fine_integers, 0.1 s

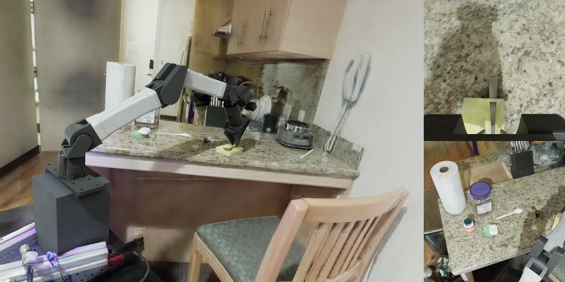R 607 -133 42, 64 0 -77, 0 -100 0, 20. Camera -302 -637 351, 79 54 -29, 60 -79 15
60670,-13338,4174,29549,15,10647,2003

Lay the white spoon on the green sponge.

60259,-12526,7827,29363,-110,11149,2036
